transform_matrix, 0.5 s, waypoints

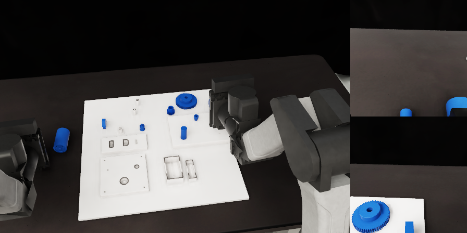R 520 -213 51, 96 4 -26, 4 -100 0, 29. L 491 263 14, 96 3 -27, 3 -100 0, 29. Camera -121 10 706, 69 -12 -71, -16 -99 0
right matrix: 0.264 0.043 0.964 0.520 0.012 -0.999 0.041 -0.213 0.965 0.001 -0.264 0.051; gripper: 0.029
left matrix: 0.268 0.030 0.963 0.491 0.007 -1.000 0.029 0.263 0.964 -0.001 -0.268 0.014; gripper: 0.029

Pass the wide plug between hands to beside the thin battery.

right matrix: 0.297 0.054 0.953 0.556 0.016 -0.999 0.051 -0.213 0.955 0.000 -0.298 0.032
left matrix: 0.266 0.031 0.964 0.475 0.008 -1.000 0.030 0.261 0.964 -0.001 -0.266 0.040
